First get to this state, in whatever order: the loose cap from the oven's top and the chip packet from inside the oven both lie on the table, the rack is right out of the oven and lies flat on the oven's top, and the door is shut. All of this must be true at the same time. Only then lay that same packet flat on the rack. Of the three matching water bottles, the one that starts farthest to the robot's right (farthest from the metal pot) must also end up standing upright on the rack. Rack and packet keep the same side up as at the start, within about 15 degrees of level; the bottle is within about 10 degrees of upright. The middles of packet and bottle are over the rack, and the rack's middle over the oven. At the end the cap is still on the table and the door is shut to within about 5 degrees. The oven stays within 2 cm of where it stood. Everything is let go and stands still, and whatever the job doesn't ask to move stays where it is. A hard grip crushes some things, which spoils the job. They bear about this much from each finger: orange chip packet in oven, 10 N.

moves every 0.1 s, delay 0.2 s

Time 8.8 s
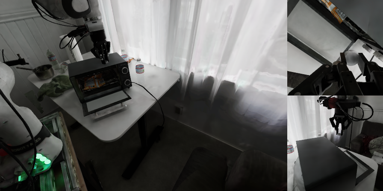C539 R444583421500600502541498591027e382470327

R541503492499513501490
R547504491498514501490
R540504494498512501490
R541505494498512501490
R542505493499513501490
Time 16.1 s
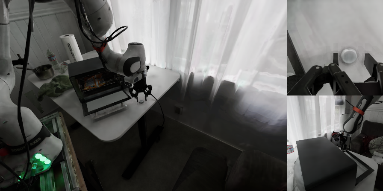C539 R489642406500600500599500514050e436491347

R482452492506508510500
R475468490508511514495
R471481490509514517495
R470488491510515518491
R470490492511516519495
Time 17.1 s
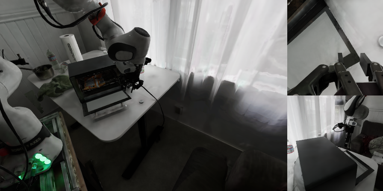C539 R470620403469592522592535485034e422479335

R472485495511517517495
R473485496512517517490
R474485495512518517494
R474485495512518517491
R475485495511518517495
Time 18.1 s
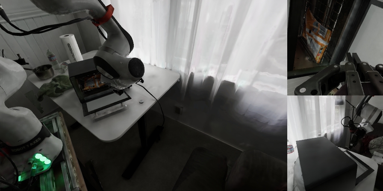C539 R444612401448560561550579465006e417475329

R477510513507512510500
R479513518507511509500
R479515521506510508500
R484514517505507506498
R488514515504506505498
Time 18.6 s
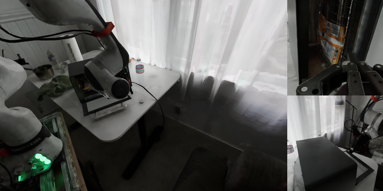C539 R432613405451546574531589466001e418476329

R492513514504506504498
R494512513503505503498
R494512512503505503498
R496511511502504502498
R498509509502503501498
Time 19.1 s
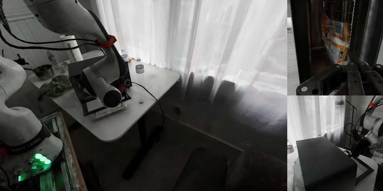C539 R425616409453539579521592468001e424478331

R498509508502503501498
R499509508502503501498
R498509509502503501498
R498508508501503501498
R500507507
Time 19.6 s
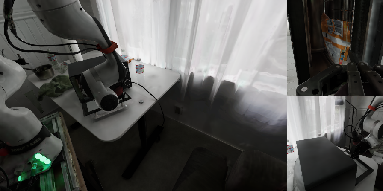C539 R422618411454536581517593469001e427480331

R502506506
R503505505
R504505504
R504505504
R504505504
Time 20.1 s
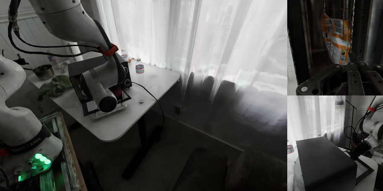C539 R421618412455534582515594469001e429481332

R503505503
R503504502
R503503502
R502502501
R501501501
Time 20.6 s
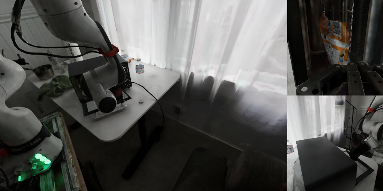C539 R422619412456535583516594469001e430482332

hold
hold
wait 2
R499503509
R498507518
R492507527
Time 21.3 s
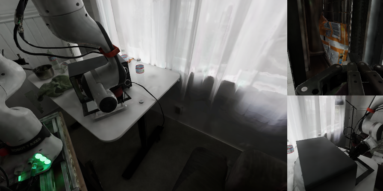C539 R422620413456535583516594469001e431483332

R487506533
R484504535
R483503535
R484502533
R485501532
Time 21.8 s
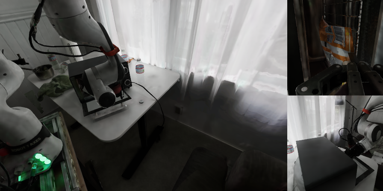C539 R418621423456535583516594469001e432485337

R488501527
R492501522
R497502513
R501502506
R500501505
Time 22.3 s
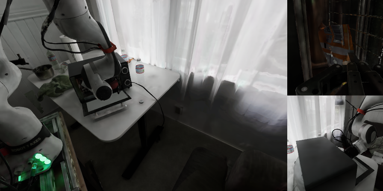C539 R412621433456535582516594469001e432486342

R500501505
R507497495500500499498
R513494485498500498498
R520490475496500497498
R524487467495500497498
R523485463494500498498
R516486468495500499498
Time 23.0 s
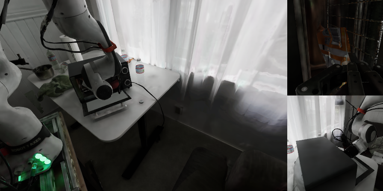C539 R415621432457537582518593468001e431485341

R513488472495499500534
R510491476496499501534
R510493479496499501532
R510495480497499501523
R509496482497499501515
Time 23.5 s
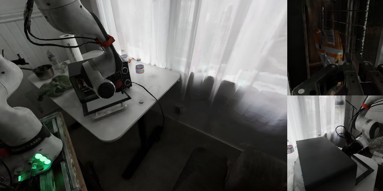C539 R422620425459543581521590463017e426481337

R506496484497499502506
R506496485497499502500
R507497486497499502500
R509498486497499501500
R509497487497500501500
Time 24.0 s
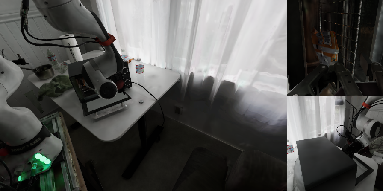C539 R424620422459544580522590462036e425480336

R507497489497500502500
R505496491
R504495491
R504495492
R504495492
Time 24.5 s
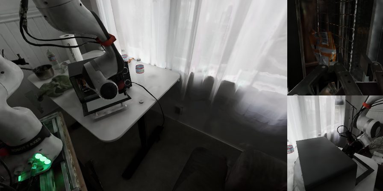C539 R425621421460545580522589461036e425480336

R504495493
R502496495
R500497497
R497498499
R496499499
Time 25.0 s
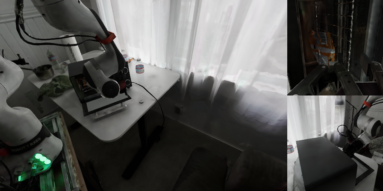C539 R427620419459547578522588459036e424479335

R496499499
R498499499
R499500500
hold
hold
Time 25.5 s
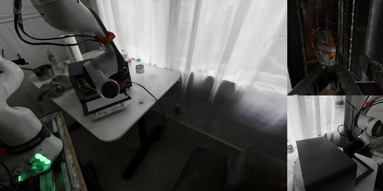C539 R426619419458546578521589459036e424479335

hold
R497504508
R493508515
R492509517
R491512521
R492514523
R494516522
R495516521
R496516519
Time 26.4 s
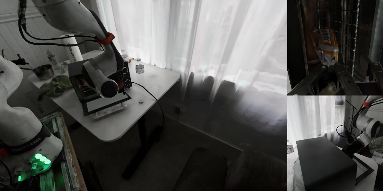C539 R423620422457545578520589460036e424480337

R498514516
R498514516
R498514516
R497514517
R498514515
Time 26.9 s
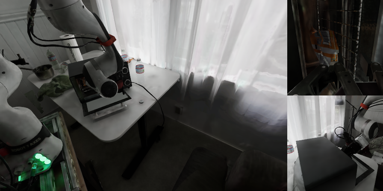C539 R422622425457545578520589460036e427482338

R498512513
R499511511
R500511510
R500510510
R500510510
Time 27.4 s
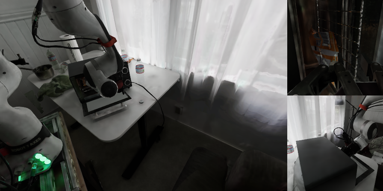C539 R421622426457544578520590460036e428483339

R499509508500500498464
R499507506500500499464
R500504503500500499467
R501501501500500500476
R501499500500500500485
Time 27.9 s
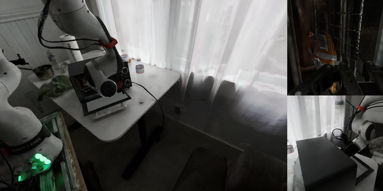C539 R421625428458546578521589460019e430484340

R501499500500500500485
R501499500500500500486
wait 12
R503497490
R505496481501499500490
R509496471
R513496461
R517496454
R518497451
R518497451
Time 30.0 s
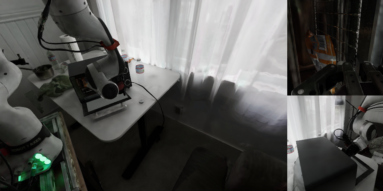C539 R423625425458545579521589461014e431485339

R517497452
R517496452
R516496452
R515496453499499500490
R515496454
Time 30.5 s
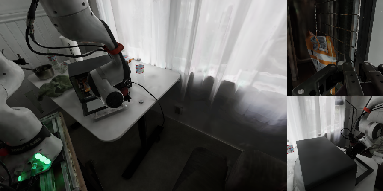C539 R430626412458544579521590462013e432484334

R513496456505499504490
R512495458510499507490
R511495462515499510490
R510497467517499511490
R506499476514499509490
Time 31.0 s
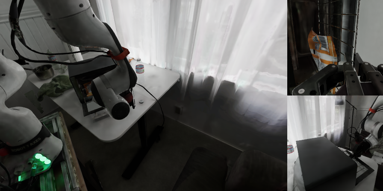C539 R437624400457540581520592466012e435485328

R504499481512499508490
R501496485510498507490
R501493486508498506491
R501492486507498505491
R501491485506498504491
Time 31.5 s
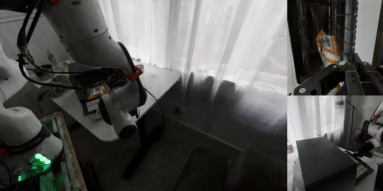C539 R441624393456524586511597479009e445492321

R501491484506498504492
R501491484506499504492
R499492485504499504493
R497494487503499503493
R495494489502498503494
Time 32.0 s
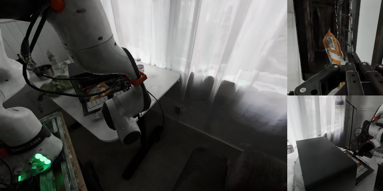C539 R444623391455518588509598485006e447495319

R494494490502498503494
R494494490502498503494
R494494490502498503494
R495496491501498502494
R496496494
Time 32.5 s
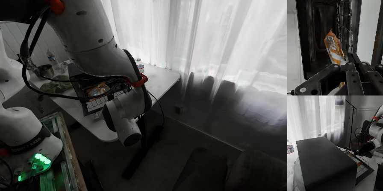C539 R444622390455516588508599486006e448495318

R498495498
R498496501
R498497502
R499498501
hold
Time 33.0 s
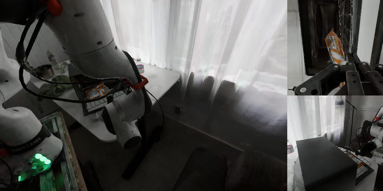C539 R443622388454514588507599488006e448496317

hold
hold
hold
hold
hold
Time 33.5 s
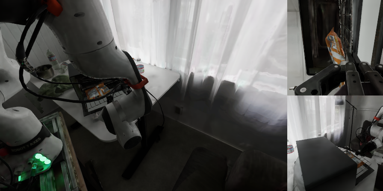C539 R443621388453514587507599487006e448495317

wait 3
R504490492501500501494
R509481482502500501494
R514469473503501502494
R519461466504502502494
R522447473505502502494
R524436482505503502494
R522430496505502502494
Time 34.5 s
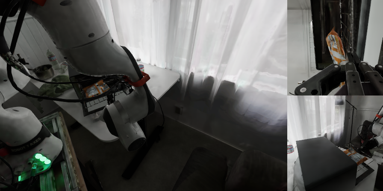C539 R446613382452510587504600491006e445492315

R519427505504501502494
R512437519503501501494
R508448531502502500494
R501467543501503500494
R493482549501504500494
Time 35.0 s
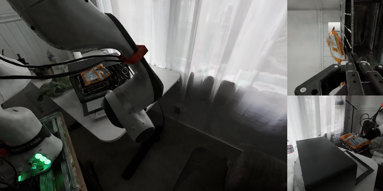C539 R453589382450502587500600498006e433483315

R489493550501504500494
R489502550500505500494
R491507549499506499494
R492508549498506499494
R496507538498506499494
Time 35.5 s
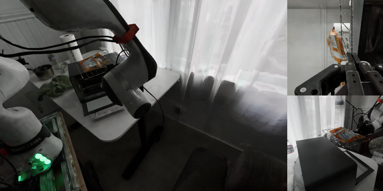C539 R448581399448500586500600500006e427479321

R496507538498506499494
R496507540498506499494
R495508545498506499494
R496508537499506499494
R496509538499505499494
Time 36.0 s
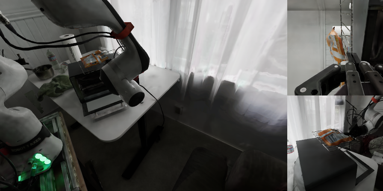C539 R443582414449501586500600499006e426479326

R498509537499506500494
R500510535499506500494
R501513532499505500494
R504516527499505500494
R508515520500505500494
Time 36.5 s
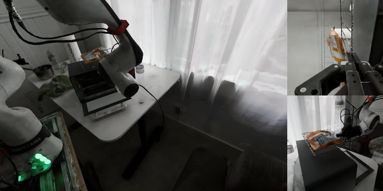C539 R438583427449502586501600498006e425479330

R511518515500506500494
R512520511500506499494
R512521509501506499494
R511519508501505498494
R511519508501505498494
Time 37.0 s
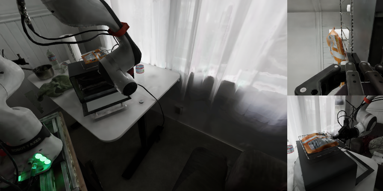C539 R436586431449503586500600496006e427480333

R511519508501505498494
R510519507501505498494
R510518507501505498494
R510516506501505498494
R510513506501504497494
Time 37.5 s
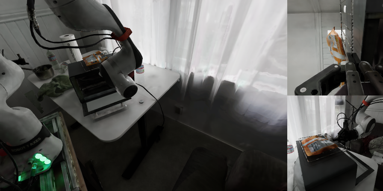C539 R437590432450503586499600496006e431483333

R511511505501504497494
R510510505501504497494
R510510504501504497494
R509510504501504497494
R508509504501504498524
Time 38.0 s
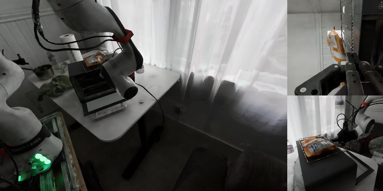C539 R437591432450503586499600496006e432484333

R506507503500503499524
R504506502500502499523
R502503501500501499515
R501501500500501500506
hold
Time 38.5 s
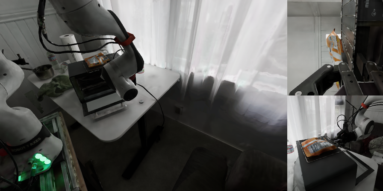C539 R439593434453503588501600497027e434485334

hold
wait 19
R506499487
R513499475
R514491471499496495520
R511482471499491490520
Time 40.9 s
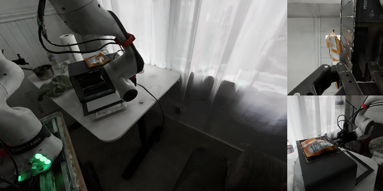C539 R440594433454503589501600497030e433485334

R504472481499487484517
R499466490498484480509
R495463497498483477500
R493463499497482476500
R492464501496481476500
